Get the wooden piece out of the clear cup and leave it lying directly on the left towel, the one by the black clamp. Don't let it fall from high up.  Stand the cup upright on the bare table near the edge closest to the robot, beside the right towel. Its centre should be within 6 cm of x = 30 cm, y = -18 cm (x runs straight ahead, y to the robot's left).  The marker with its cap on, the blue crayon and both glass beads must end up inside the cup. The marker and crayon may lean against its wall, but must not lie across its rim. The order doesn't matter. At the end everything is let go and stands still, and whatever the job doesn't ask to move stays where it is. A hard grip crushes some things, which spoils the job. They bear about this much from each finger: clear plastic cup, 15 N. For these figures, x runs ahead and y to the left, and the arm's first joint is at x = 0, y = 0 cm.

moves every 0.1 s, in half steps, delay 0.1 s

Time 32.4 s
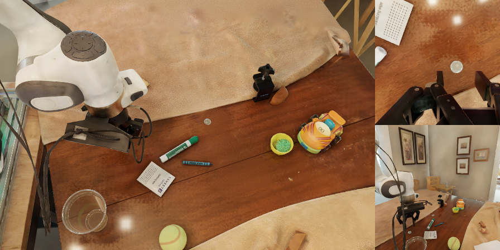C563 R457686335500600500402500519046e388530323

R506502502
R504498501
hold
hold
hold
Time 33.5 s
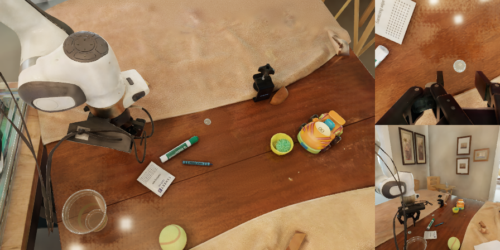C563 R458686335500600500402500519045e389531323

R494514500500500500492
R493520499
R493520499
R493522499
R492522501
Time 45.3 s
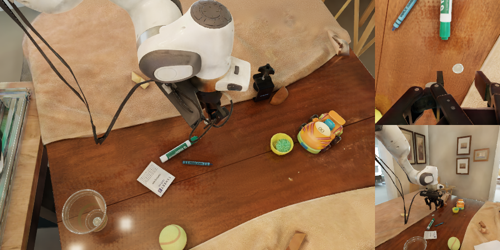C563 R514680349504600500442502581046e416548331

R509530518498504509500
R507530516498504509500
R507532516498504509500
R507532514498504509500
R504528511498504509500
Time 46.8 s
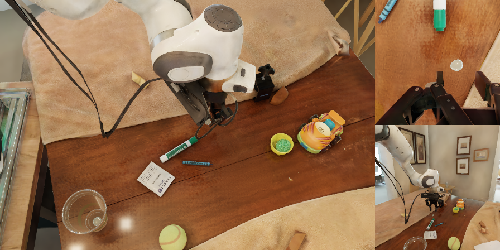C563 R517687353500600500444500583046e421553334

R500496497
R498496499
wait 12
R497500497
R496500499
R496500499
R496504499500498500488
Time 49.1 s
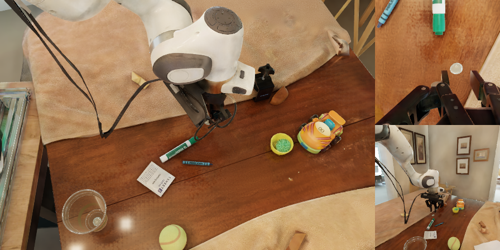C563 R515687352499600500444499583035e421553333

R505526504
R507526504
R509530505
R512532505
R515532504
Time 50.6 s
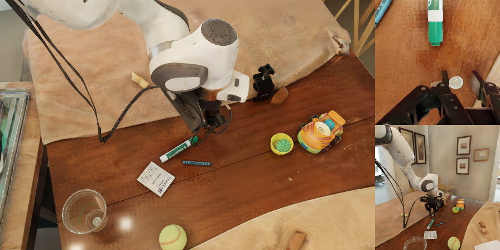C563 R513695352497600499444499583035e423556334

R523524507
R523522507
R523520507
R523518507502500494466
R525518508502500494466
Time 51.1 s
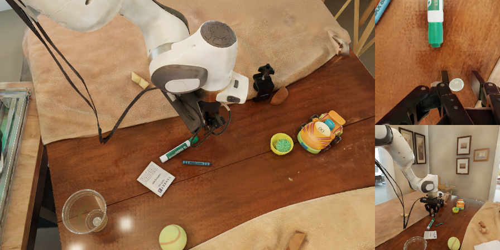C563 R513696352498600499444499583031e424557334

R520518507501500496469
R517510504500500497480e509512502
R517510504500500497482
R515510504500500497482
R513510503501500498482
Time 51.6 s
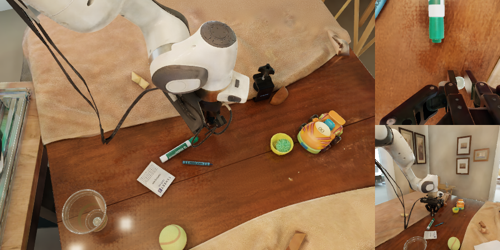C563 R514696352499600500444500583018e424557334

R512510502
R512510502
R512510502
R509510502
R507510501
R503510500
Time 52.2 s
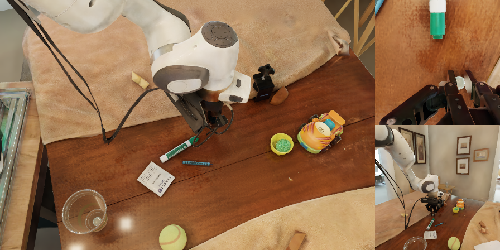C563 R515696353500600500444500583018e425558334

R500500500
R500500500
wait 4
R498492499
R498486499
R495462496
R491438492500502500490
R476410479500504500490
R457388464499508502490
R430390446499510504490
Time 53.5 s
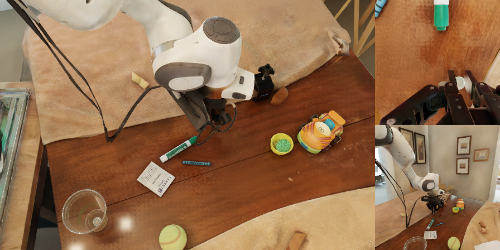C563 R518691353502600501445500583018e423556333

R409402434498512506490
R401418432498512506490
R392434429498512506490
R389444430499512504490
R389450427499512504490
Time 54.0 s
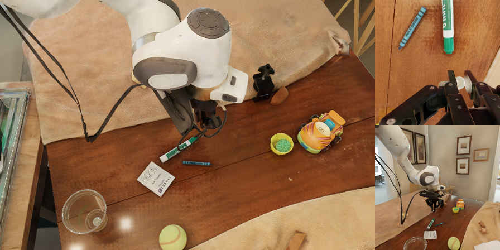C563 R509679342501600500449500586018e413545328

R410458445500510503490
R413458445500510500490
R413458445500510500490
R407458437500510500490
R422462450500508497490
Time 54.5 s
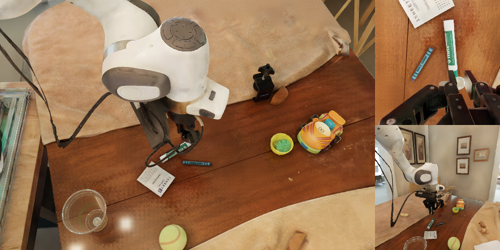C563 R497675332499600500455499589018e404538324

R419462447500508497490
R416462445500506497490
R410460437500508497490
R424464451500506497490
R422464450501506498490
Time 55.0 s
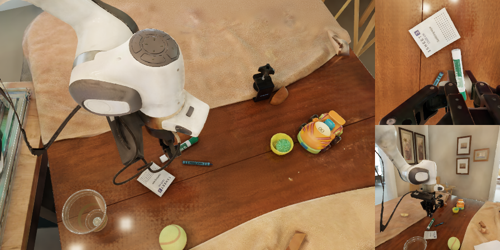C563 R487671321499600500460500592018e395533320

R418464449501506498490
R410462439501508498490
R422468453501506498490
R419466453501506498490
R414464453501506498490
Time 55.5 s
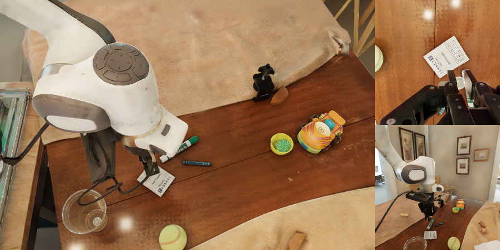C563 R477667311499600499465500594018e385529317

R406464444501506498490
R420468458503506500490
R416470457503506500490
R411474456503506500490
R407476452503506500490
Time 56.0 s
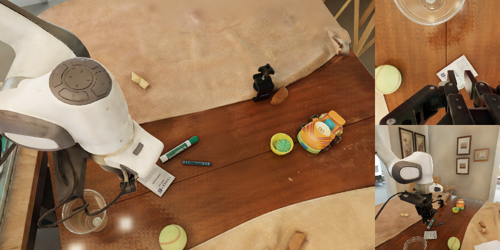C563 R468664301500600499470501595018e374527314

R401482447504506501490
R396486446504506501490
R407490458504506501490
R412504462504506501490
R416516466
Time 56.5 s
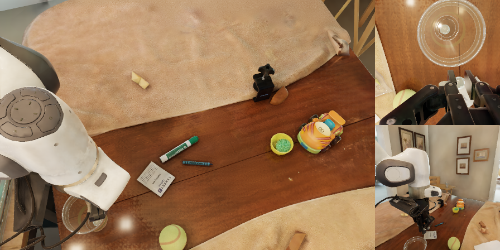C563 R456663288500600498475502597018e364526311

R427534475504502501490
R443546483
R460540495
R473542504
R482540506
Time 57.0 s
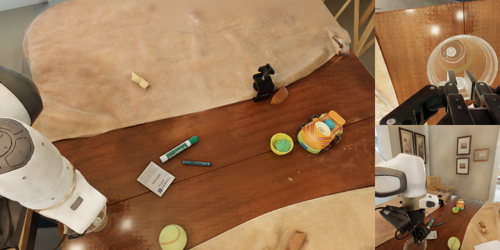C563 R447669283499600500477500597018e363526310

R485538506
R486534507
R487524510
R488522511
R488520514
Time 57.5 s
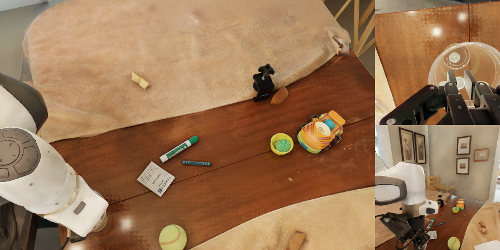C563 R446674282499600498476501597018e369527310

R490520515
R489518517
R489516517
R489514517
R490510515504502498514
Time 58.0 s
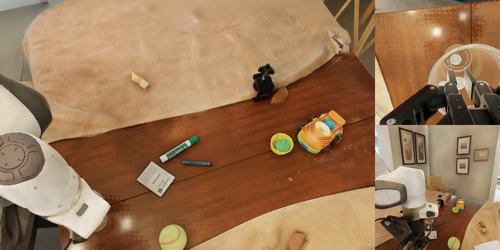C563 R446677282499600498476501597018e373527310

R488506514504502498510
R488502514504502498510
R490500515
R490500515
R490500515
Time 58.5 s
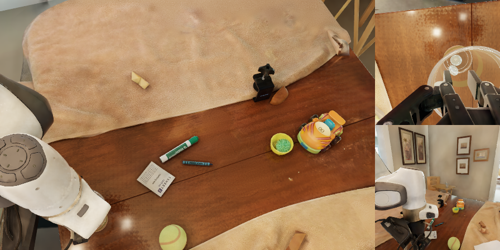C563 R446678282499600498476501597028e374527309

R490500515
R491498511
R494496508
R497494503
R500494503
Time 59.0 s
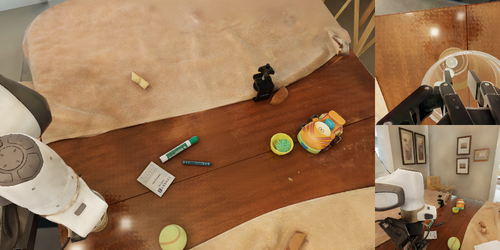C563 R445679283499600500477500597028e373527309

R502496501
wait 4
R498494499
R498488499
R498466499
R498444499
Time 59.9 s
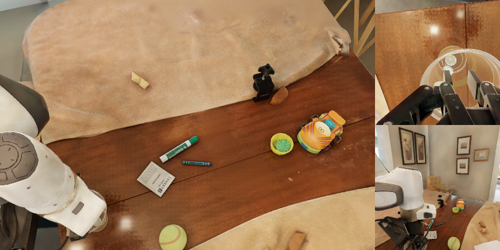C563 R445678284501600500477500597028e370527309

R505422504
R515406504498502506500
R538412514497506510500
R557428519494508513500
R554452517494508513500
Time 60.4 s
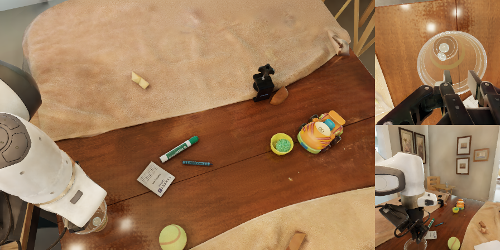C563 R449665287501600502477498597028e361526310

R564480523494510516500
R572500530496512520500
R585512533495514522500
R568516521496510520500
R573524522495510522500
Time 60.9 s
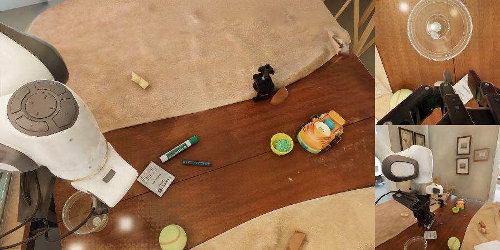C563 R460660293496600501481498598028e367527312

R574528524495512522500
R585528530495514525500
R569524524496512520500
R575528526496512520518
R578532529495514522518
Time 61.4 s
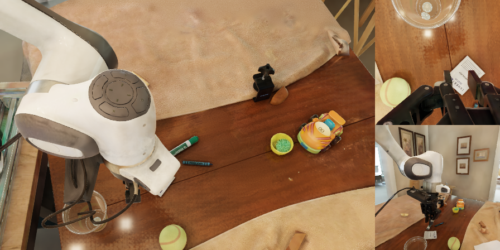C563 R472663299488599501485497599030e384529314

R587534534495514522514
R569530527496512520505
R573534528496512520500
R575536529495512522500
R585536536496514523500
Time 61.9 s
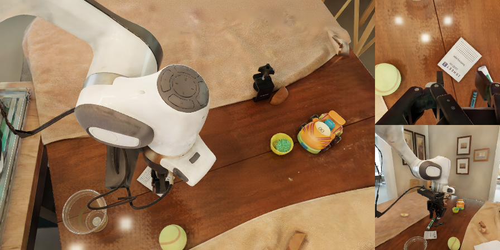C563 R484667305480598501490497600047e399535317

R570532528496512520500
R574536531496512520500
R576538531495512522500
R584538537495514522500
R568534528494512519500
